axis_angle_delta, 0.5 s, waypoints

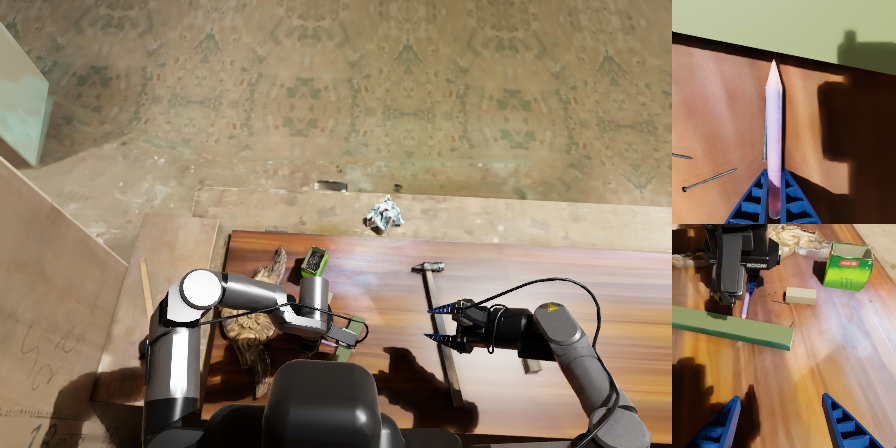R 308 -271 221, 13 79 -60, 99 -17 0, 52. L 290 20 50, -5 0 -100, -98 20 4, 7. Camera 53 -37 1326, 41 1 -91, 6 -100 2

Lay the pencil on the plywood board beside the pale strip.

right position: 0.0 0.0 0.0; rotation: 0.18 0.71 -0.69 0.1; gripper: 5.2
left position: 0.0 -0.1 3.9; rotation: -0.28 0.40 -0.87 0.1; gripper: 0.0
